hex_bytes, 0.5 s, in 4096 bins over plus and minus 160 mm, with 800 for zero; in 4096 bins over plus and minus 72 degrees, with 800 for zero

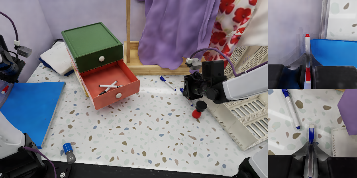R 239 548 473, -22 64 74, 96 -1 29, 10. L -528 511 499, -41 74 53, 87 50 -3, 8. Camera 568, 1 75 66, 100 -2 0

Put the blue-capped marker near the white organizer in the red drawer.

BEF4134D38BF81C741FFF7A98869237F17FC7F9FFF
